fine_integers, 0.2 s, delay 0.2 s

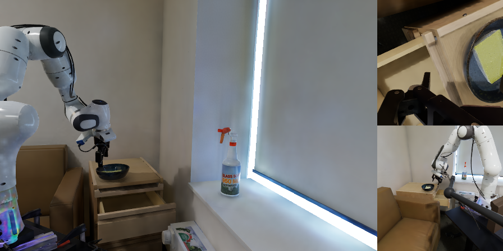R 605 187 141, 29 23 -93, 83 42 36, 90. Camera -379 -817 498, 89 45 -11, 46 -89 3
60506,18664,14060,15386,25343,5342,8962

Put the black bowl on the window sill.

62133,20082,13523,16478,24231,4455,8961
